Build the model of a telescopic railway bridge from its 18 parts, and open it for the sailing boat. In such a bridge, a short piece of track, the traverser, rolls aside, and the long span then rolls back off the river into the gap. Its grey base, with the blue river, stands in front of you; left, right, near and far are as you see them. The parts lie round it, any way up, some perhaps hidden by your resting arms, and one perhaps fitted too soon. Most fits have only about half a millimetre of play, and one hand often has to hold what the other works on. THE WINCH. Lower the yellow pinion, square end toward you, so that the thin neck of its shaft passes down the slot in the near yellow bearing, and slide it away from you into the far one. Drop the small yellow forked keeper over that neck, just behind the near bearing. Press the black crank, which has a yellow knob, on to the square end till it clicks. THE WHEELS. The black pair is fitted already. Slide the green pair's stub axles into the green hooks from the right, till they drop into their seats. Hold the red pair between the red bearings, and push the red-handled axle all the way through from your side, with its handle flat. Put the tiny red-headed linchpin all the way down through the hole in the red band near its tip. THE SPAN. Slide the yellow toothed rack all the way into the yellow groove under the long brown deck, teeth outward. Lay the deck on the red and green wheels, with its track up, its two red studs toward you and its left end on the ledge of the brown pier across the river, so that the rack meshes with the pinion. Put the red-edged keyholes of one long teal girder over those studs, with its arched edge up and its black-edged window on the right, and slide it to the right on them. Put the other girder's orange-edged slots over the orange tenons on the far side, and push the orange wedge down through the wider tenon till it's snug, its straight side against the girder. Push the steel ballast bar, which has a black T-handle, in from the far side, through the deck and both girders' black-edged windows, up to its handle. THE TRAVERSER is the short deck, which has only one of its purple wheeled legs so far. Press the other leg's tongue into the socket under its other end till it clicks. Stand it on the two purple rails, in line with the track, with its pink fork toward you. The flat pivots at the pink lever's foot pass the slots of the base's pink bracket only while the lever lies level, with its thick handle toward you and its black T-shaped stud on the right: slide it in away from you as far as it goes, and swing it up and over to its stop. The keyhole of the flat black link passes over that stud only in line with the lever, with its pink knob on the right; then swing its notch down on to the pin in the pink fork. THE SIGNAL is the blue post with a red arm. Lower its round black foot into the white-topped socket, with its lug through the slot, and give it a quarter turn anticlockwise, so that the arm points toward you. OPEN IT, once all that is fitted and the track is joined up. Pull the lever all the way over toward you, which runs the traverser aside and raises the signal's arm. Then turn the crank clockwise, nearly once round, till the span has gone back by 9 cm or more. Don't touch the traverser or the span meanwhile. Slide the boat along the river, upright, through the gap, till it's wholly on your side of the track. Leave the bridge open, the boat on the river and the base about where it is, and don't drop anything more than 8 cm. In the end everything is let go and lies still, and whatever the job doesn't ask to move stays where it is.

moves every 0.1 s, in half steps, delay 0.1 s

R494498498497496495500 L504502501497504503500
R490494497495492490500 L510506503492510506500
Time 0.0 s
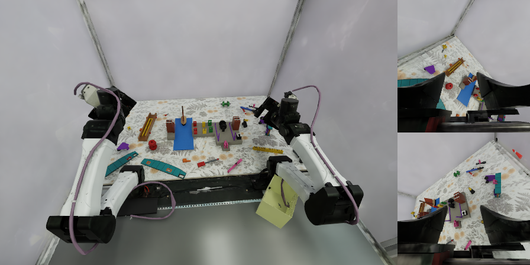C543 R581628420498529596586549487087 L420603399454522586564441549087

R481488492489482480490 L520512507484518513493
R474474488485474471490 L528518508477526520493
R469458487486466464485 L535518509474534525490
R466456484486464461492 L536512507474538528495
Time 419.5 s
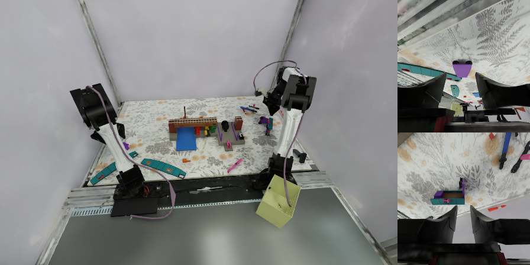C543 R611656460474596509534500594033 L392670410497600500530501595080

R503496500
hold
hold
hold
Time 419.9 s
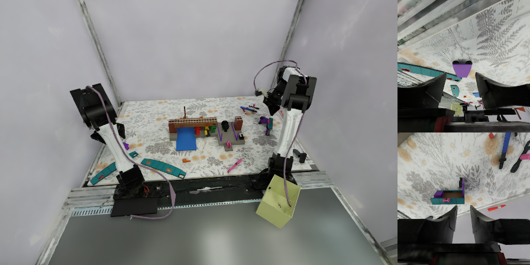C543 R611656460474596509534500594033 L392670410497600500530501595080

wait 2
R493504502
R486510504502500501500
R482518506
R482530506
R481538507
R479540509
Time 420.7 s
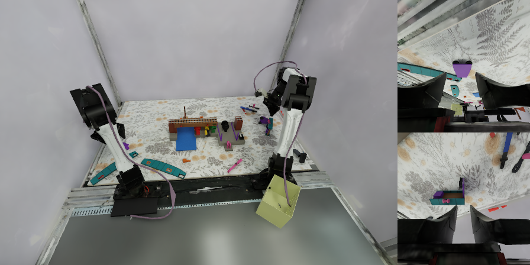C543 R611659459474596509534501594033 L392670410497600500530501595080

R477538512
R477538512
R480532511
R481528510
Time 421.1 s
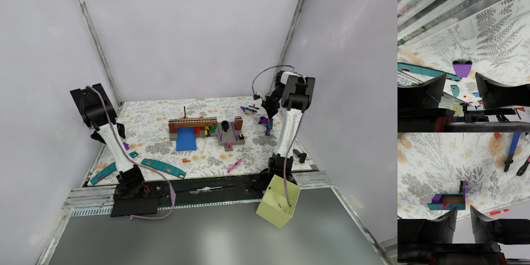C543 R610663460474596509533500594033 L392670410497600500530501595080

R484528510
R481532507
R479528506
R479534503
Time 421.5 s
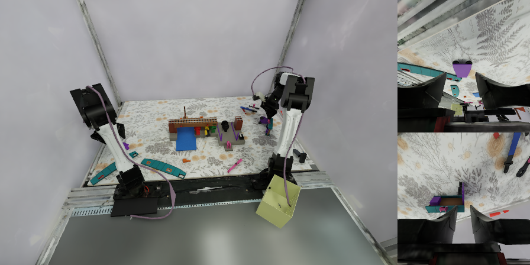C543 R610664461474596510534499594033 L392670410497600500530501595080

R478538505
R478538505
R478538505
R478538505
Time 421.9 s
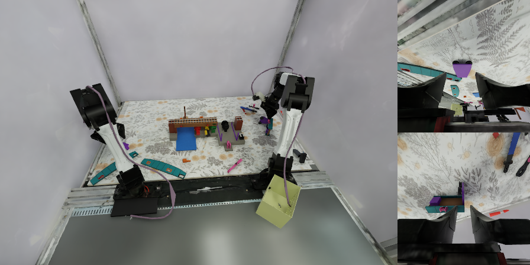C543 R610664461475596510534499594033 L392670410497600500530501595080

R478538505
R476538503
R476538503
R476538503
R478538505
R482532503
R485524503
R489518501
R492512501499500502500
R496504502
R500498503501500498500
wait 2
R502492501
R503486500
R506474500
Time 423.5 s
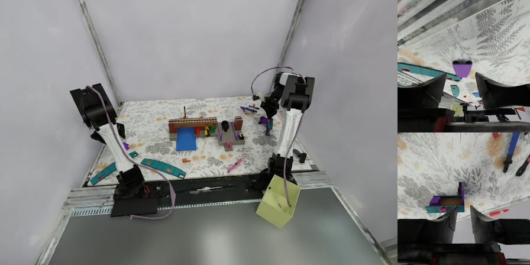C543 R610663461475596511535498594033 L392670410497600500530501595080

R507464498
R507462495
R507464492
R506472490
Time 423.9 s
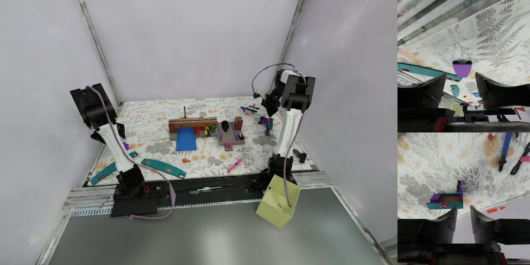C543 R610659461476596511534498594033 L392670410497600500530501595080

R505474491
R502482494
R501486496
R501488498
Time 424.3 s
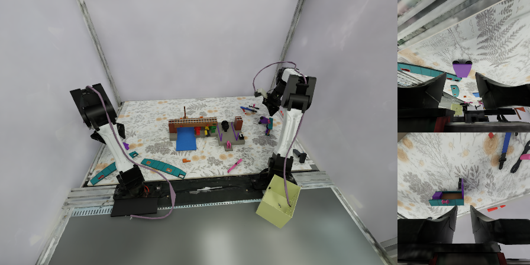C543 R611657460475596510534499594033 L392670410497600500530501595080

R501488498
R501490498
R501490498
R502490501
R502490501
R502490501
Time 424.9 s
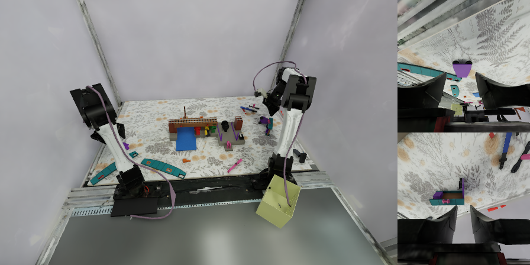C543 R611657460475596510534499594033 L392670410497600500530501595080

R500492500
R500494500
R500494500
hold
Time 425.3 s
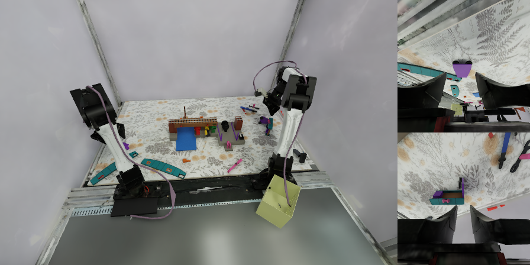C543 R611656460476596511534498594033 L392670410497600500530501595080

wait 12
R494510500497500503500
R487516502498500506500
R483524504496500507500
R480534504496500507500
R479544506496500507500
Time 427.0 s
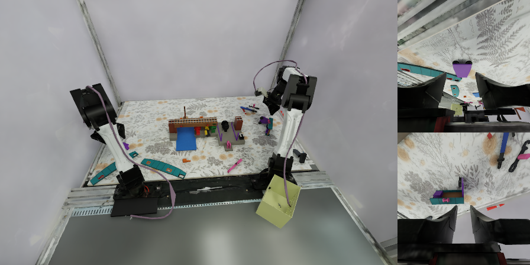C543 R611656460476596511534498594033 L392670410497600500530501595080

R479552506496502507500
R478554510498502506500
R475552513499502507500
R475544513499502507500
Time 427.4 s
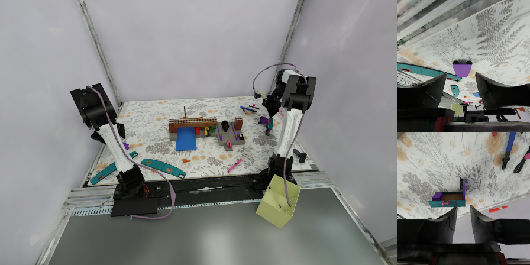C543 R611661459475596510534499594033 L392670410497600500530501595080

R475542513498500506500
R474540512498500506500
R472544511496500507500
R474544506495502506500
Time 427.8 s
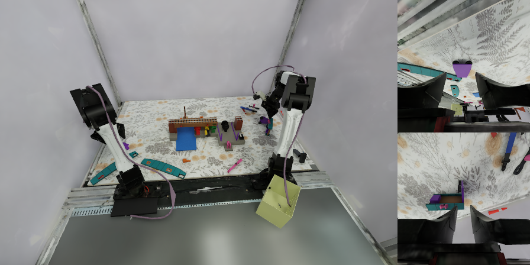C543 R610662461476596511534497594033 L392670410497600500530501595080

R475546508495502506500
R475548508495502506500
R476544506495502506500
R478542505493502508500
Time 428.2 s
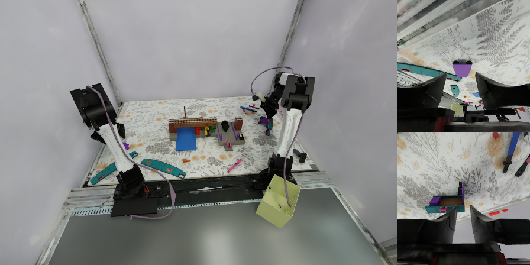C543 R609664461476596511534497594033 L392670410497600500530501595080

R478542505495502506500
R478542505495500506500
R478542505495500506500
R478542505495500506500
R478542505495500506500
R478542505495500506500
R478542505493500508500
R482534503495500506500
R485528503496500505500
R489520501
R492514501497500503500
R494506500499500502500
R499500502
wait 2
R499494502
R499488502
R503478500
R504466498
R507460498
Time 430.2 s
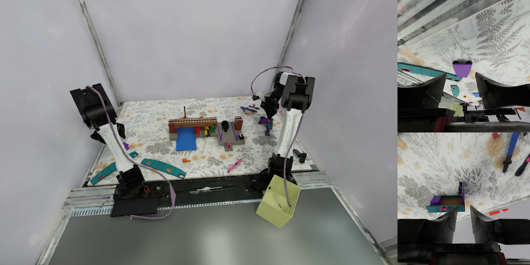C543 R610662461476596511534498594033 L392670410497600500530501595080

R508462497
R505468494
R502474494
R498482496
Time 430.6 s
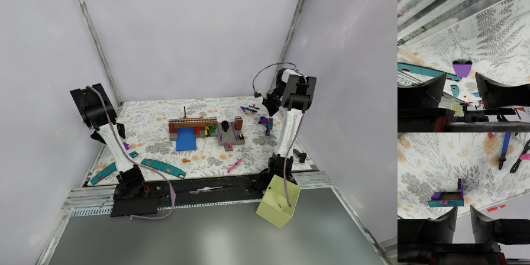C543 R611658460476596511534498594033 L392670410497600500530501595080

R498486499
R499486502
R500488503
R500488503
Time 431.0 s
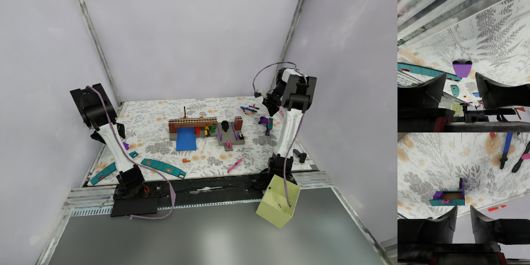C543 R611658460476596510534499594033 L392670410497600500530501595080

R500490503
R499494502
hold
hold
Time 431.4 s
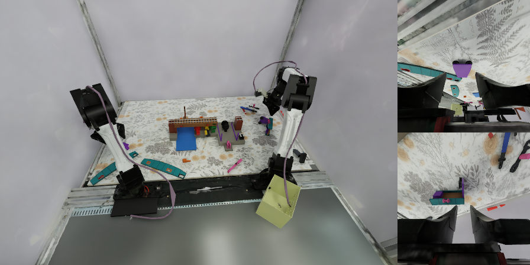C543 R611656460476596511534498594033 L392670410497600500530501595080

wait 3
R495504503
R489508504
R485510505
R488510505
R485514505499500504500
R481518507
R477522509
R475528510498500506500
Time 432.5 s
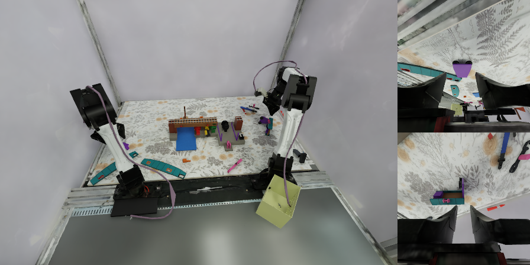C543 R611656460475596511534498594033 L392670410497600500530501595080

R475528510
R477534509
R479538509
R481542507
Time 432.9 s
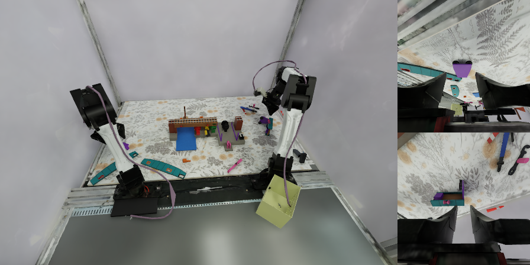C543 R609656461474596512534498594033 L392670410497600500530501595080

R480548504495502503500
R477552502493502505500
R480550502495502503500
R479550503495502503500
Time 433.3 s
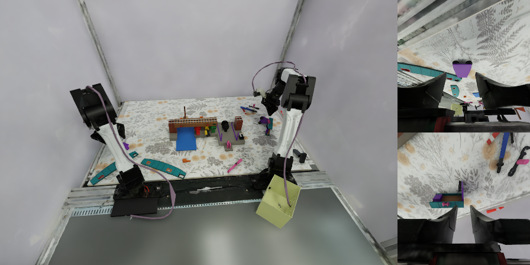C543 R609658461474596512534497594033 L392670410497600500530501595080

R479552503495502503500
R480548502495502503500
R480550502493502502500
R480550502493502502500
